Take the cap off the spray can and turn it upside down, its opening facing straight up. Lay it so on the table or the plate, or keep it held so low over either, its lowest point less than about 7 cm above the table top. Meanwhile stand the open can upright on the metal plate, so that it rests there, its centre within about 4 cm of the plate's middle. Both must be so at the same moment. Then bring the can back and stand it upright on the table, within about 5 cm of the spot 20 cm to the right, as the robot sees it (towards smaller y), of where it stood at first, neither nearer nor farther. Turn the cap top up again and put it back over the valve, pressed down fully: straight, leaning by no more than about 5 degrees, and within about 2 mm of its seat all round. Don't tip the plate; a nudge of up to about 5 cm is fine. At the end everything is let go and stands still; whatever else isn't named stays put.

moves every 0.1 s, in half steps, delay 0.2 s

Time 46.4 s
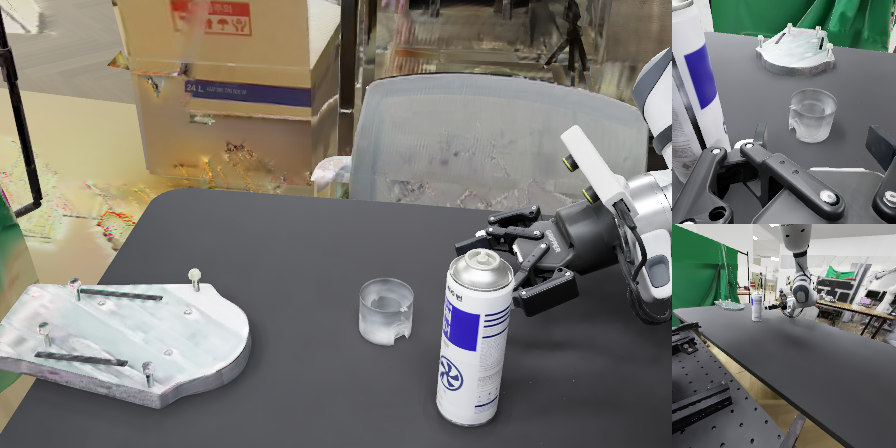C532 R536632436406534493492499600085e583530351

R493512516499508497500
R493510516501508498500
R493510512501506498500
R493508506
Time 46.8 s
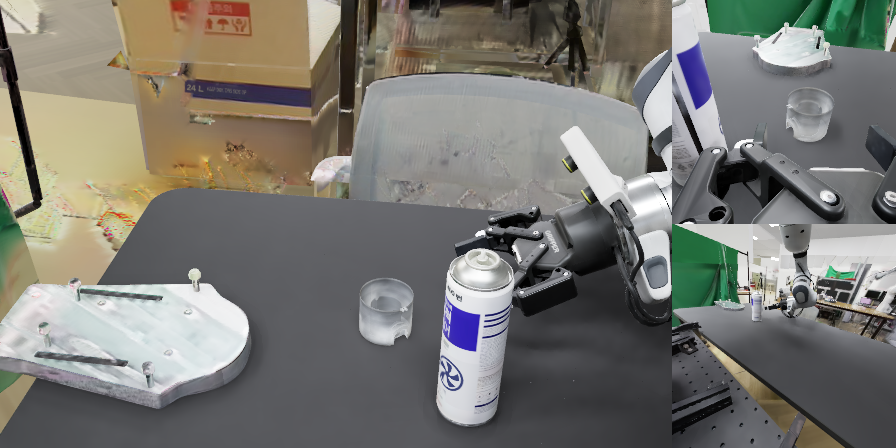C532 R536632437406534495494500600085e583531352

R497504501
R501502498
hold
R503500497
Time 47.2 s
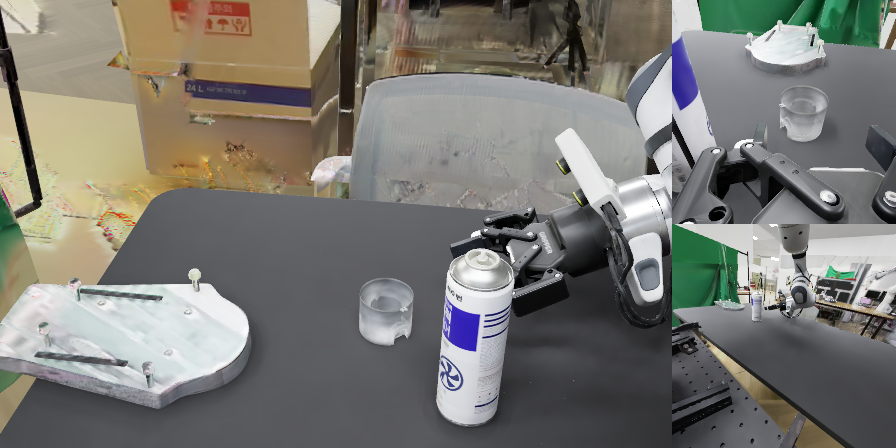C532 R534633438406535496496500600085e582531352

R503500497
R502498496
R500498496
R500498496
R500498496
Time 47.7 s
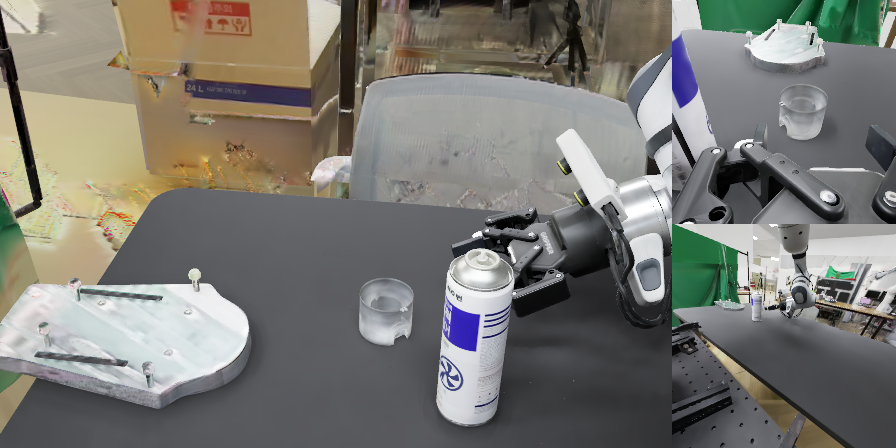C532 R535634438406535497496500600085e581531352

R500498496
R486506496
R473512497
R455524498
R442536498
R435542500
R429544502
R434540501
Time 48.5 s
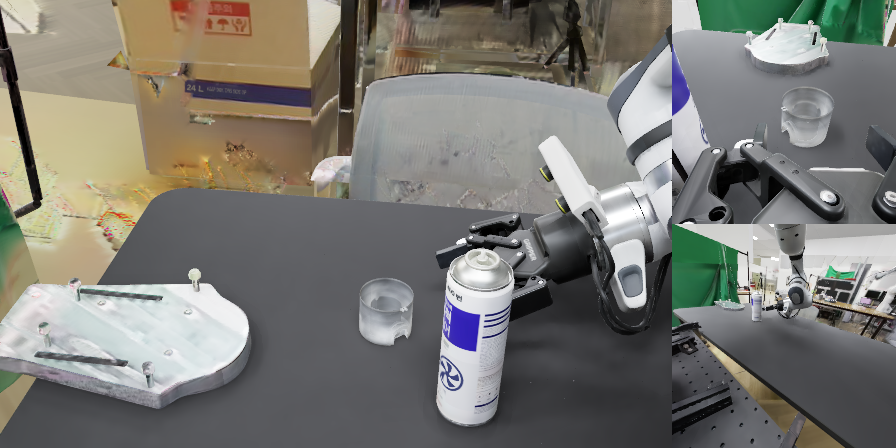C532 R528637437407535496496501600085e579532353

R439532504
R447524505
R456516507
R469510506
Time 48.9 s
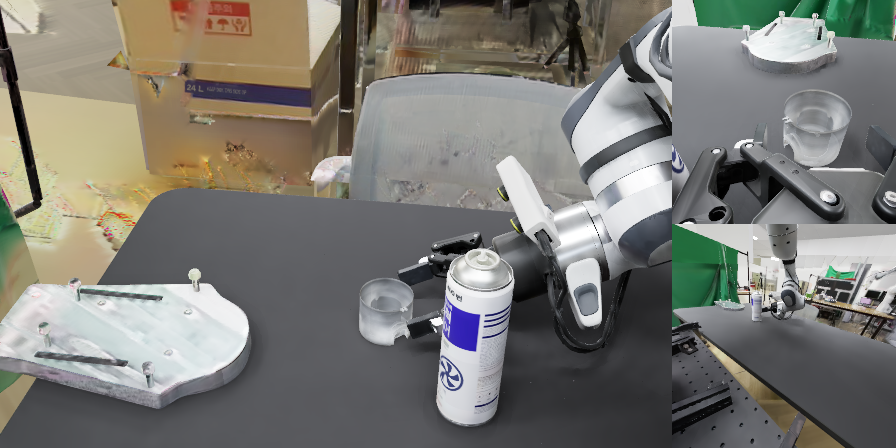C532 R518642437407536495496502600085e575534354

R477508507
R488506508
R495504507
R497504507
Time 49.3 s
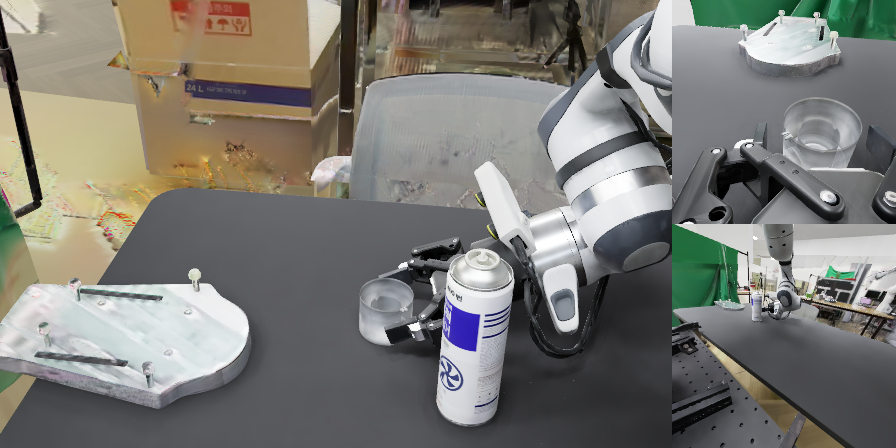C532 R514643437407536495496502600085e573535354

R497504507
R497504507
R498504505
R498502505
R499500506
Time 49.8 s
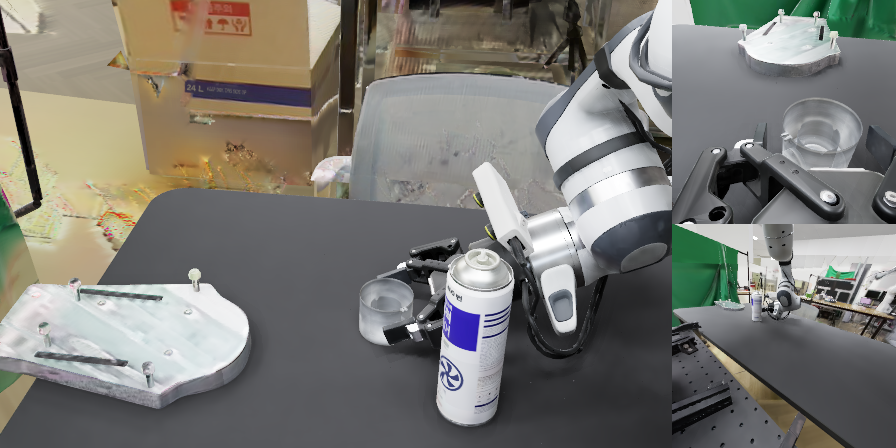C532 R514643437407536496496501600085e573535354

R500498504502502501460
R500498504500502500460
R501498503500500500460
R500498500500500500460
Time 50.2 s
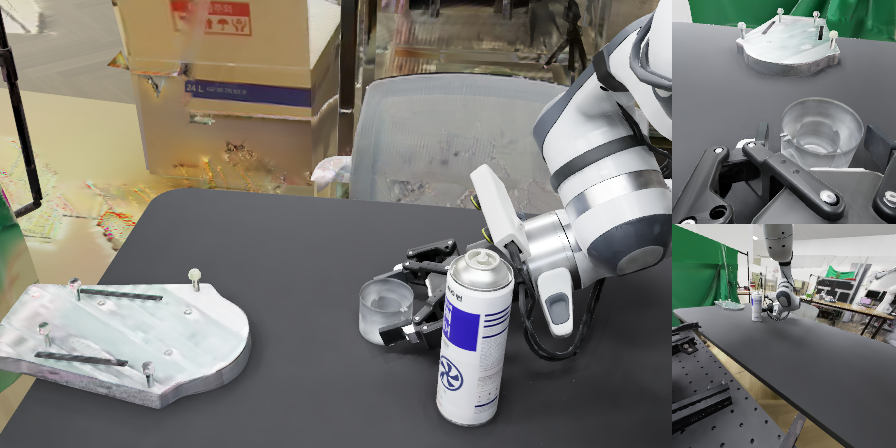C532 R513644437407536497496500600072e573536354

R500482500500500500460
R500466500500500500460
R500442500500500500460
R502420496498500499460
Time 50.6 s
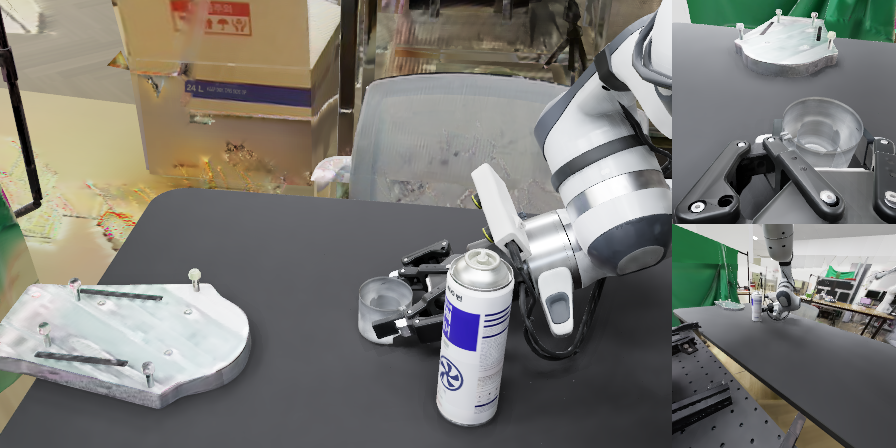C532 R513643438406535497497499600059e573535354

R503408493
R503406484
R503420479494498499490
R502436475491498500490
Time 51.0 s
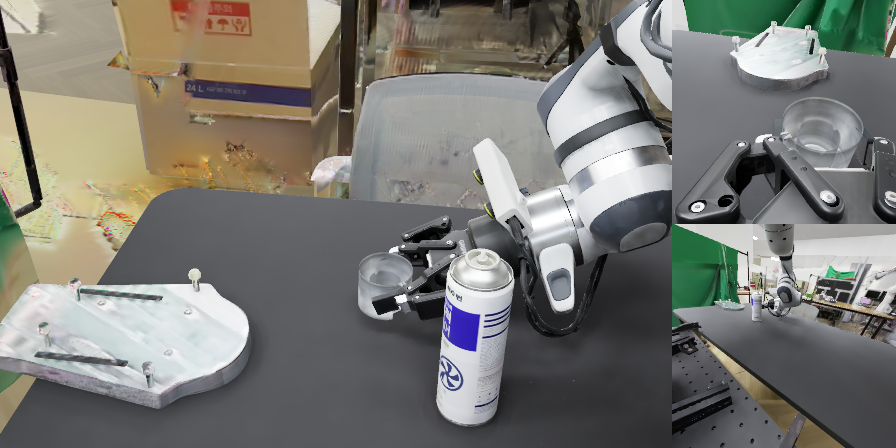C532 R513634441407535498497496600059e573530353

R501456472491498500490
R501472472491498500490
R501480474491498500490
R500482476491498500490
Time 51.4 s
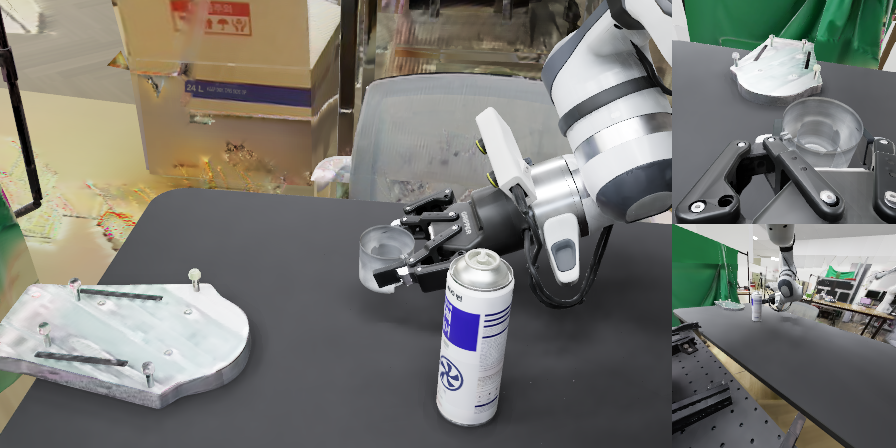C532 R513628441407536499497496600059e573525352

R501482478491498500490
R501482478491498500490
R502482481493498501490
R504486486
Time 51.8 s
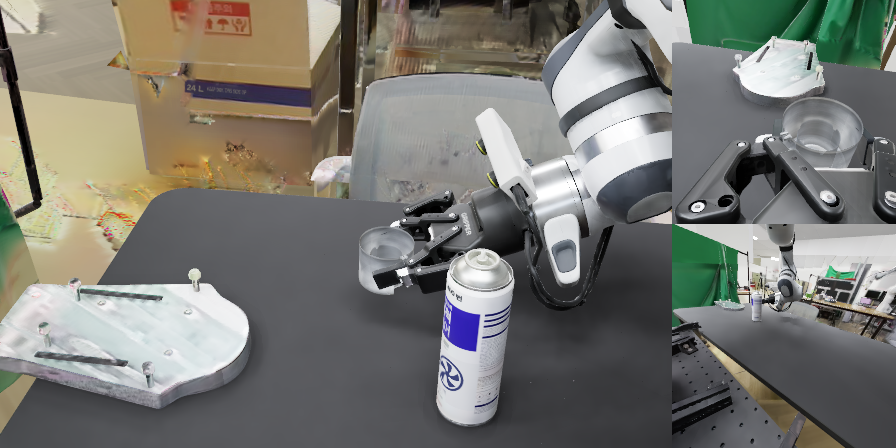C532 R513627439406535498497497600059e573524351

R504494491
R504500495
R503506497
R501506498
